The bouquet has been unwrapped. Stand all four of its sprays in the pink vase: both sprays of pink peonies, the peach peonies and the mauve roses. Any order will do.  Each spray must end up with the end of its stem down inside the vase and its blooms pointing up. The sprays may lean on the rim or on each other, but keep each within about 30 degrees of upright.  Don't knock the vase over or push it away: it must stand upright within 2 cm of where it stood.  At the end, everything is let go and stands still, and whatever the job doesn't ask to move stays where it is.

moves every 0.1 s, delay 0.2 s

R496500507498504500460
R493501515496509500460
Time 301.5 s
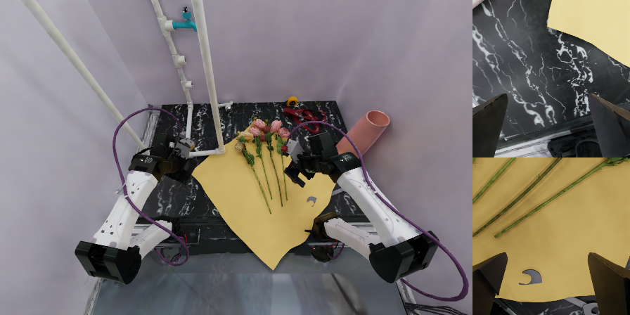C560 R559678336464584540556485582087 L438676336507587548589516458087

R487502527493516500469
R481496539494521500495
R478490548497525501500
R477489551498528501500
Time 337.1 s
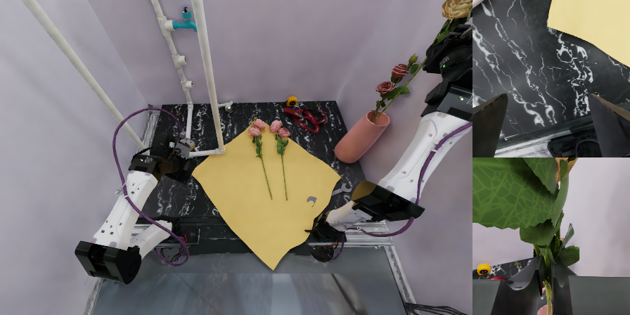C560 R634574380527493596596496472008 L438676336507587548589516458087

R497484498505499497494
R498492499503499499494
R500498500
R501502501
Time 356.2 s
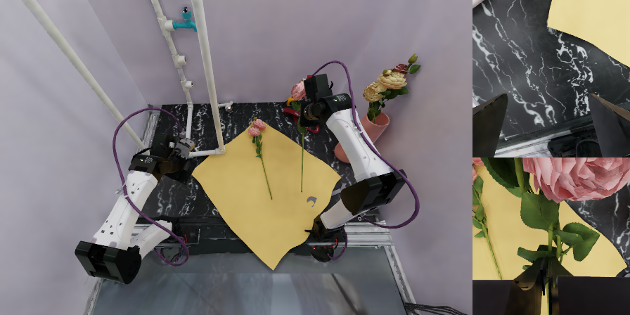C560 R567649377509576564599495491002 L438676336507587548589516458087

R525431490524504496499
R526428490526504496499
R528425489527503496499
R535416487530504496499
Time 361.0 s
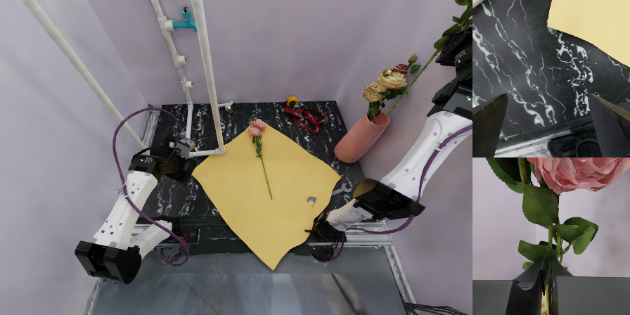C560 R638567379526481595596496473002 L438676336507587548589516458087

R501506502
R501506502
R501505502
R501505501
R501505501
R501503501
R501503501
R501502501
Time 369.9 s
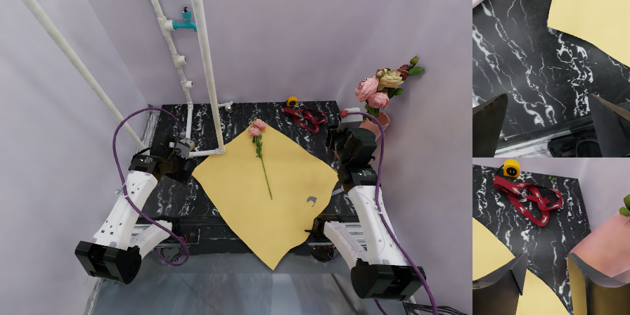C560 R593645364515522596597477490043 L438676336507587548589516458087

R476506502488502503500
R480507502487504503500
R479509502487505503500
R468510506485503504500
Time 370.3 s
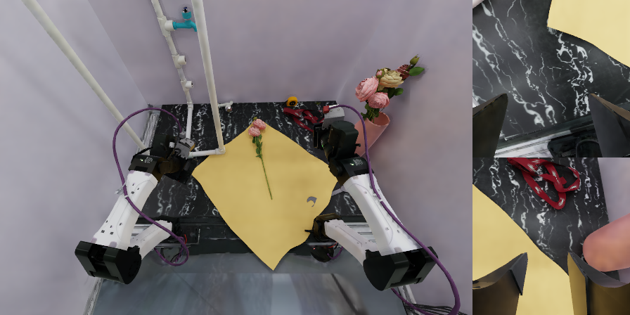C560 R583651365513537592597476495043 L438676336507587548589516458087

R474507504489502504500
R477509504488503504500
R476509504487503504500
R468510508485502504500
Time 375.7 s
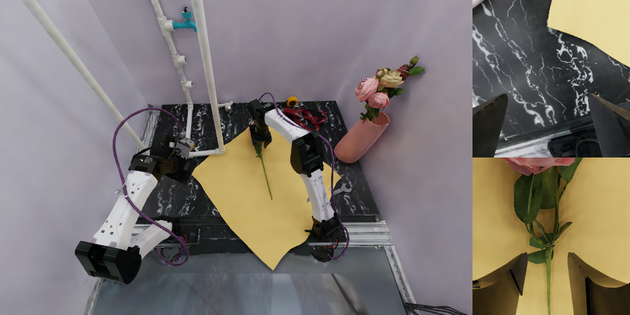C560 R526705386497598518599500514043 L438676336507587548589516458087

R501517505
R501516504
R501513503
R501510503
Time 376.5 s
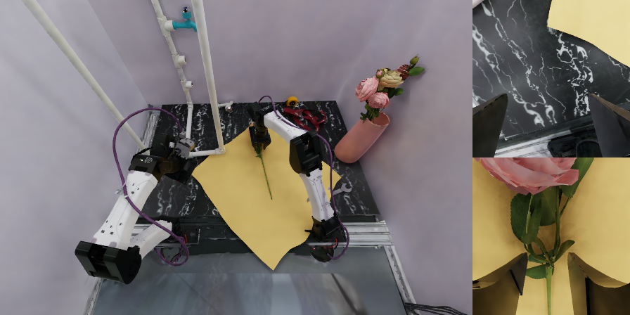C560 R526709387497598518599500514043 L438676336507587548589516458087

R502507501
R501505500
R501502500
hold
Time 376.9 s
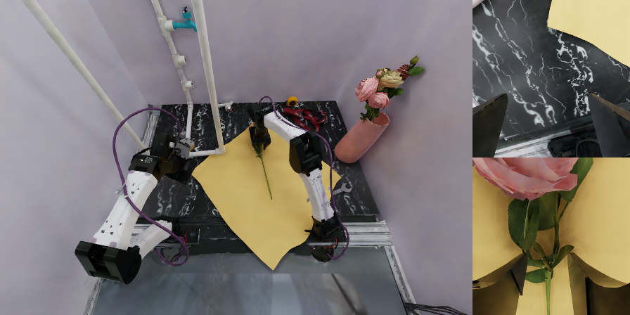C560 R526711387497598518599500514043 L438676336507587548589516458087

hold
hold
hold
R500499500500499500460
R500499500500499500460
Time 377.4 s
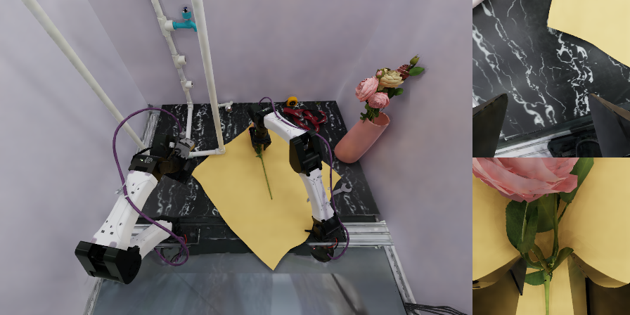C560 R526712387497598518599500514043 L438676336507587548589516458087

R500499500500500500471
R500499500500500500495
hold
hold
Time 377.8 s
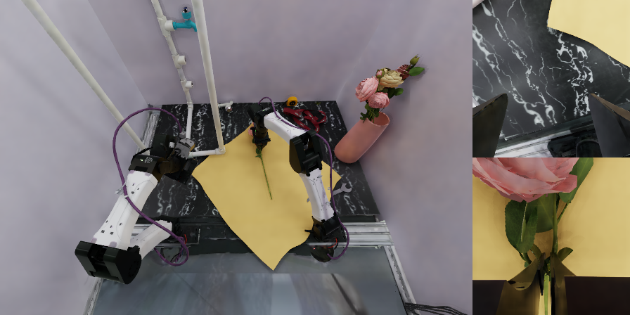C560 R526712387497598518599500515005 L438676336507587548589516458087

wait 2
R499496500
R500493500
R501479499501500500496
R501465498502500500496
R505444496508501500496
R509426493513502500496
R515411488520503499496
R513423489518503499496
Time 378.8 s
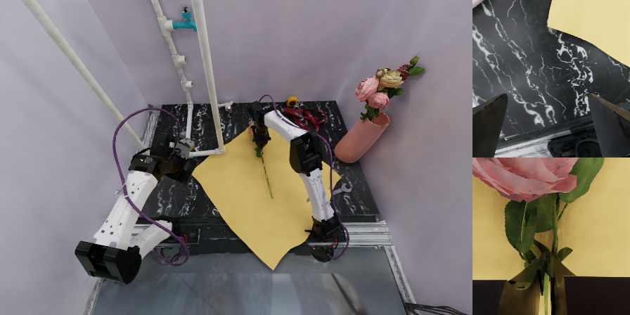C560 R527707387498598518599500515005 L438676336507587548589516458087

R515425487521503498496
R517432487523504498496
R521434480524505496496
R522423480528505497496
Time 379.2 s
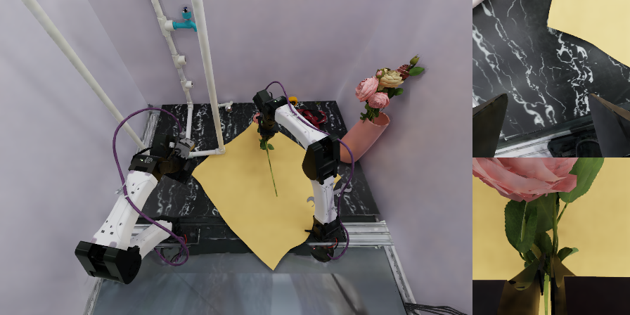C560 R531686385497594533599498513005 L438676336507587548589516458087

R523413485532506499496
R526414485533506500496
R530420483533507499496
R532425481531506498496
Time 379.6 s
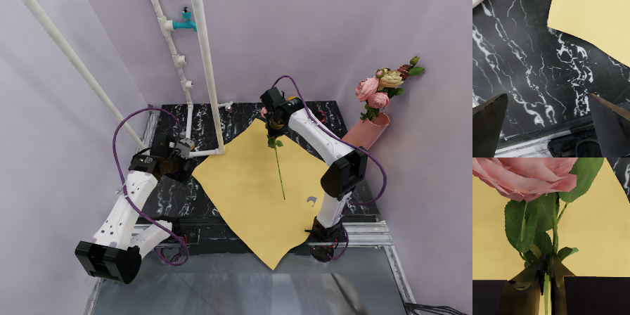C560 R539666376502585553599492509005 L438676336507587548589516458087

R533427480531506497496
R535426481531506497496
R537427480531506497496
R539427479531506497496
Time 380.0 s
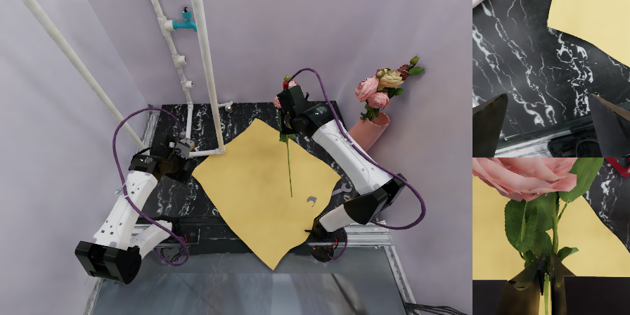C560 R549646369505568573599490502005 L438676336507587548589516458087

R540428479531506497496
R542429478531506497496
R544430479531506497496
R546431479531506497496
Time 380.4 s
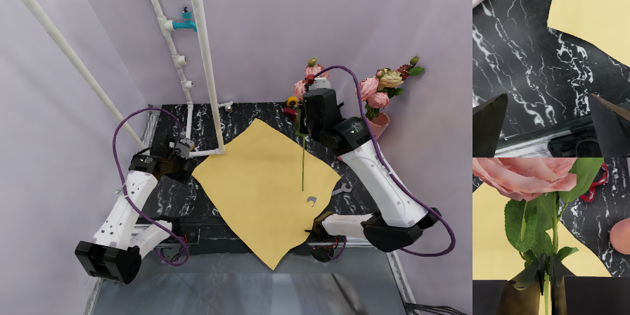C560 R560626362509547588599488496005 L438676336507587548589516458087

R550431480530507498496
R551432481530506498496
R549432481530505498496
R546436483530502497496
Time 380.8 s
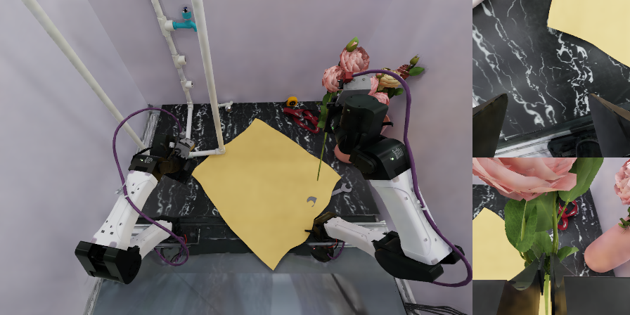C560 R575608354516522596598487487005 L438676336507587548589516458087

R543436484530499497496
R542437488530497496496
R538437492531493495496
R527444499528489494496
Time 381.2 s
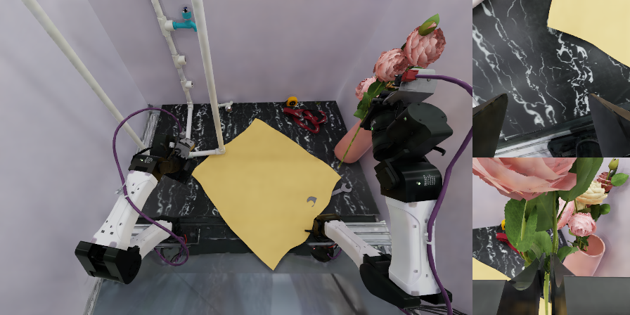C560 R597592347530497595595491470005 L438676336507587548589516458087

R516451506526485494496
R509455510523484493496
R500464510519485494496
R506467511514488495496
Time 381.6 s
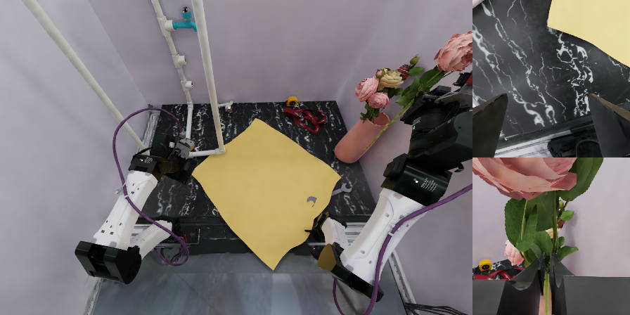C560 R615580344536475590593496462005 L438676336507587548589516458087

R511469513511490495496
R520470515509493496496
R515470510509495495496
R507472511509495495496
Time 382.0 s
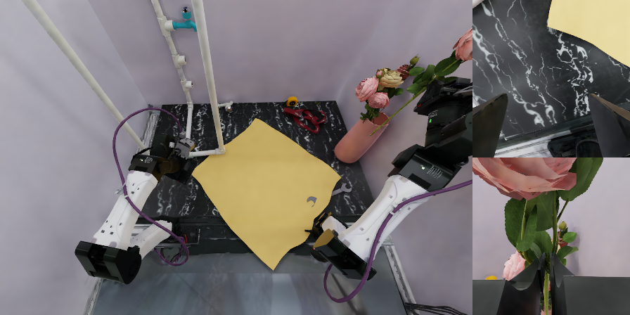C560 R622575349529467590595499469005 L438676336507587548589516458087

R499474509508496494496
R494470507509497493496
R495471507509497493496
R496475507508498494496
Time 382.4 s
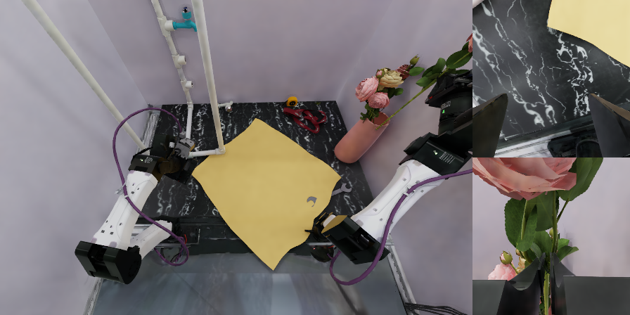C560 R631576355528467590596501471005 L438676336507587548589516458087

R496477505508498495496
R494477504508499495496
R494476502508499495496
R494476502507499495496
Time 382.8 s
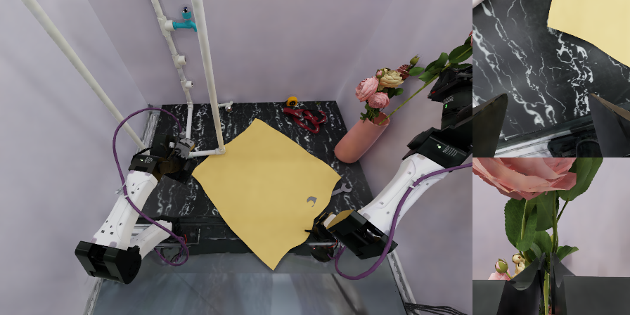C560 R633575359526466590596500472005 L438676336507587548589516458087

R496476502507500496496
R494477500507500496496
R492478498507500496496
R491478496507500496496
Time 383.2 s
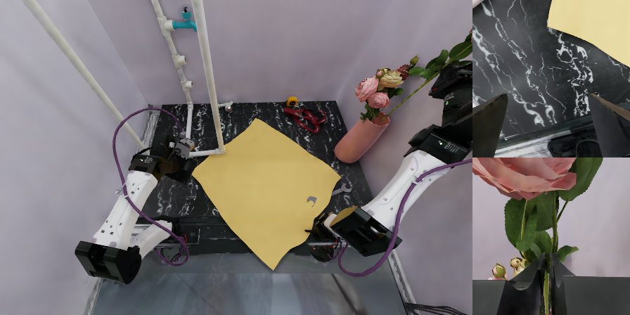C560 R634574361526465590596500472005 L438676336507587548589516458087

R491477495507500495496
R491478495507500496496
R492480495506500496496
R494486496504500497496
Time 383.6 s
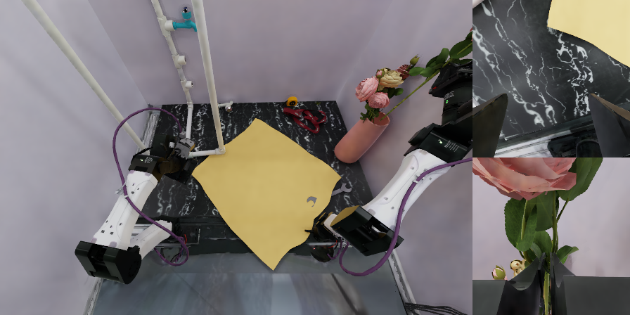C560 R634573362525464590596499472005 L438676336507587548589516458087

R497493497
R499498499
hold
hold
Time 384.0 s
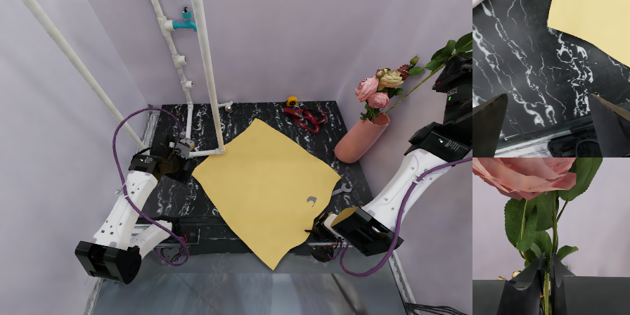C560 R632568361524459588596497472005 L438676336507587548589516458087

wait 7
R500502500
R500502500
R500502500
hold
hold
hold
hold
hold
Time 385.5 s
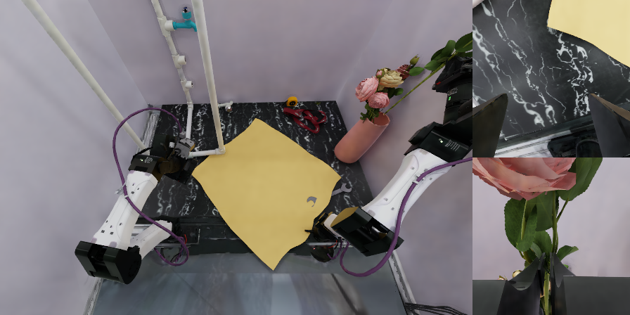C560 R632569361524459588596497472005 L438676336507587548589516458087

R498503496
R498505493
R497513494
R500522497
R505534504
R509538509
R511543513
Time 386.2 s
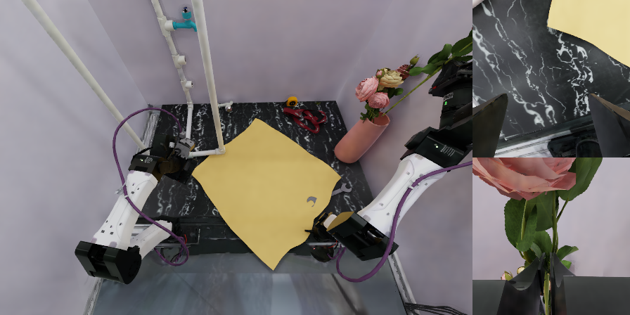C560 R630569358524458588596497473005 L438676336507587548589516458087

R510543514500500500496
R506532510
R504529509503500497496
R504529508504501496496
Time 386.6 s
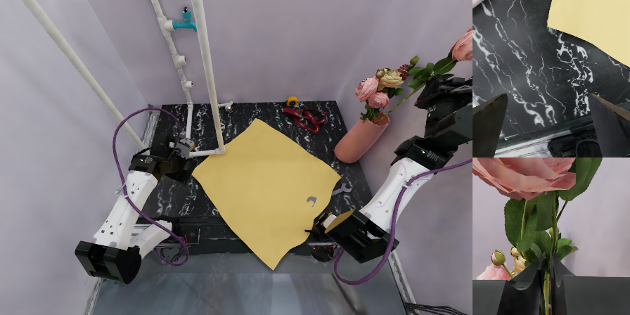C560 R633585362525463590596500473005 L438676336507587548589516458087

R504534509504501496496
R505539510503501497496
R504538510504502496496
R504537510504502495496
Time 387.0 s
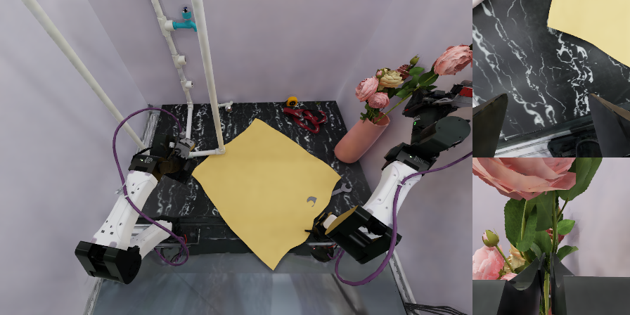C560 R634597365524463590597501474005 L438676336507587548589516458087

R505540512503502495496
R507542513502503495496
R507541512502503495496
R507542511501503495496
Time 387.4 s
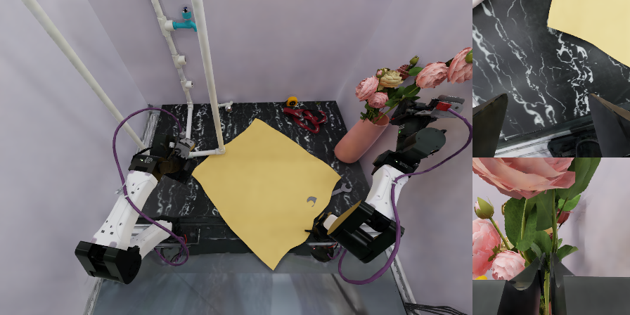C560 R634609368523463590597501475005 L438676336507587548589516458087

R507540510501503495496
R506538509501504495496
R504527506502503495496
R503522504501503496496
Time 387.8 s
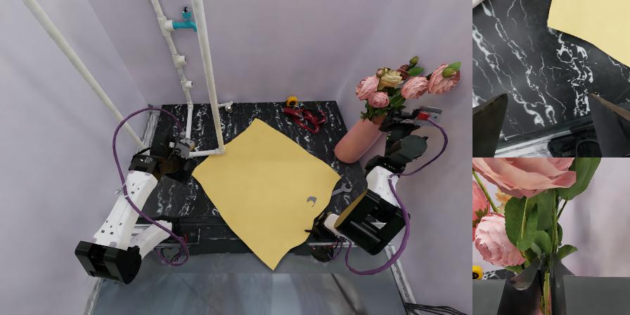C560 R636623372524464590597500475005 L438676336507587548589516458087

R503518503501503496496
R503520503500503497496
R503523504499503497496
R504523503498503498496
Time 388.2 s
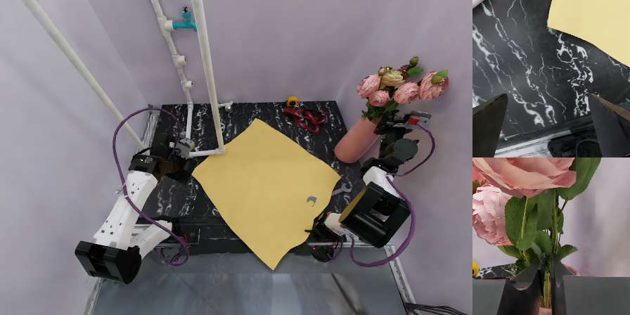C560 R636629374523464590597499474005 L438676336507587548589516458087

R503520501499502498496
R503518501499502498496
R502518501
R502519501498502498496
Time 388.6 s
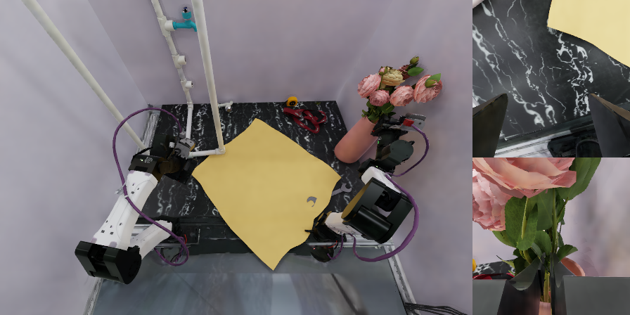C560 R637633376524465591597499474005 L438676336507587548589516458087

R501517501498502498496
R501515500
R501513500
R501512500
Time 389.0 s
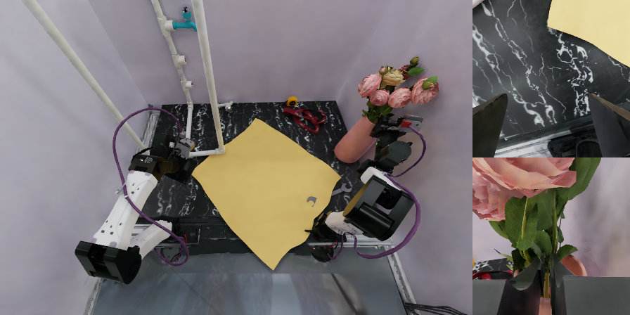C560 R637635376524466591597498474005 L438676336507587548589516458087

R501512500
R501512499
R501512499
R501510500
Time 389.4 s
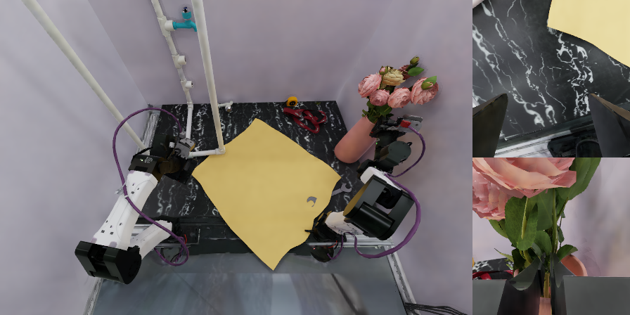C560 R637636376524466591597498474005 L438676336507587548589516458087

R500505500
hold
hold
R500499499501500500540
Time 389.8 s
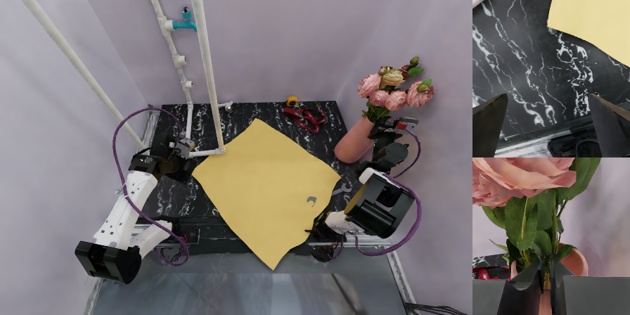C560 R637639376525467591596497473005 L438676336507587548589516458087

R500499499501500500540
R500499500500500501537
R500502500499500501506
R500503501
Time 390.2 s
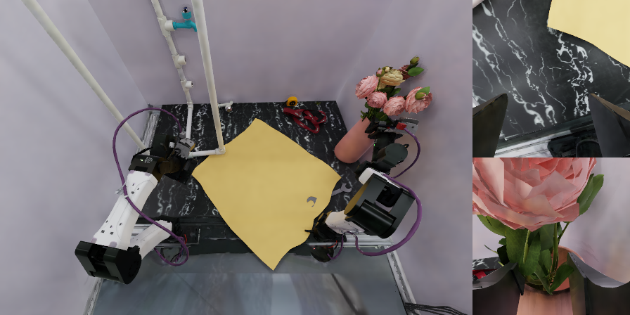C560 R637638376525465590596496472043 L438676336507587548589516458087

R500504501
R500504501
R500503501
R500503501
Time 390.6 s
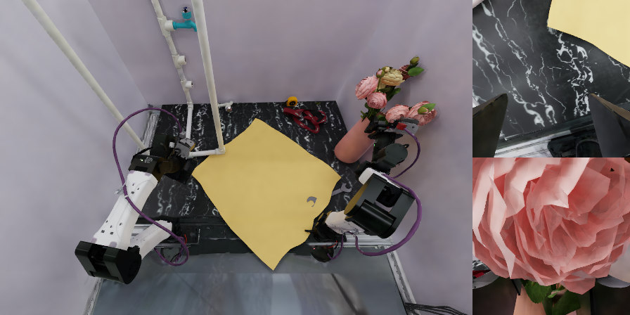C560 R637637376525465590596496472047 L438676336507587548589516458087

R500503501
R497501491
R494500482499500501500
R487499469497500502500
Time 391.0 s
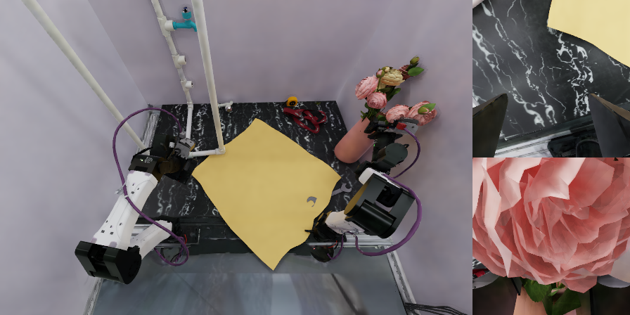C560 R637638376525466591596496472047 L438676336507587548589516458087

R482495460496500502500
R483494461496500502500
R478501466493500503500
R473512472489500506500
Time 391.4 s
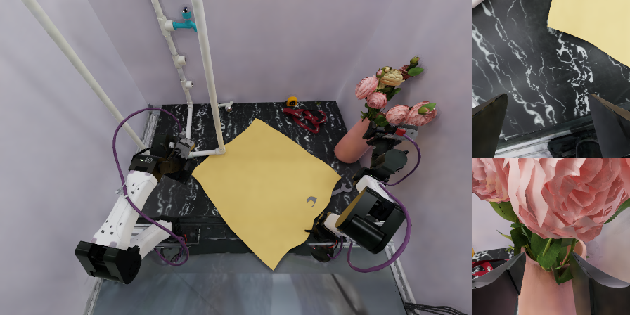C560 R633638367527468591596496471047 L438676336507587548589516458087

R469520473486500508500
R476519480487500507500
R473522487487501508500
R472528494485503509500
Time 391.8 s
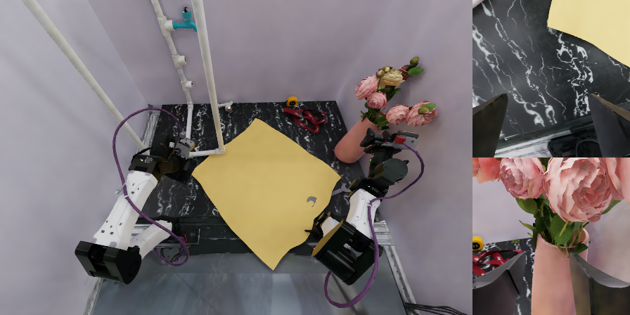C560 R624635356527472592596496471047 L438676336507587548589516458087

R465528495483503509500
R474520493487505506500
R478512493488508504500
R478506497488509504500
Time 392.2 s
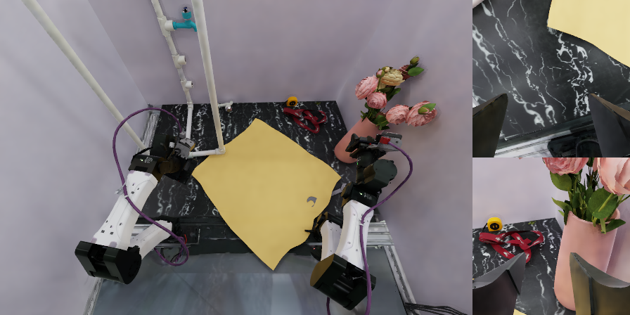C560 R610640355525485596597500475047 L438676336507587548589516458087

R472501499488509504500
R479495497492509502500
R489493496494512501500
R496494498495512501500
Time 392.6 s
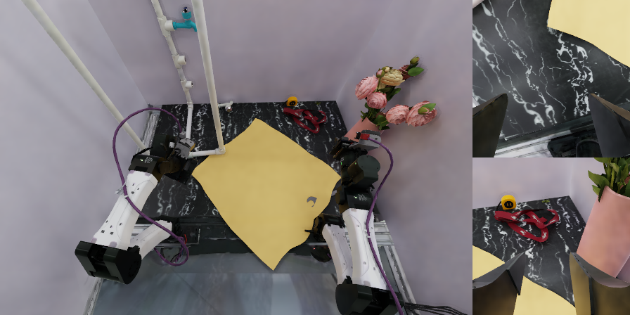C560 R597645355523498597597501477047 L438676336507587548589516458087

R494493500496510502500
R493489501498508502500
R495487500500508503500
R496485500501507503500
